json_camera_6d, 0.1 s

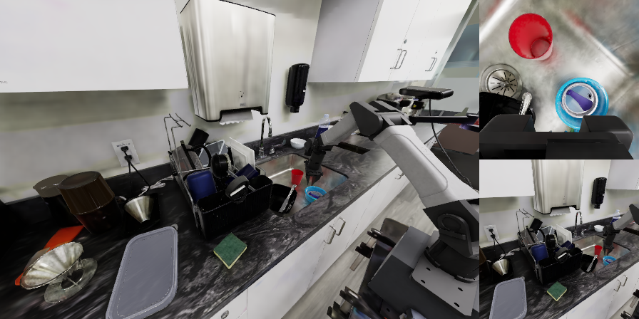R 382 132 812, 7 72 69, 96 12 -24, 19. Camera 620, -1 -88 -47
{"arm": {"position": [0.382, 0.132, 0.812], "rotation": [0.256, -0.678, 0.689, 0.964, 0.125, -0.235], "gripper": 0.019}}

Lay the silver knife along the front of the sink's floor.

{"arm": {"position": [0.340, 0.130, 0.814], "rotation": [0.421, -0.639, 0.644, 0.900, 0.206, -0.384], "gripper": 0.027}}
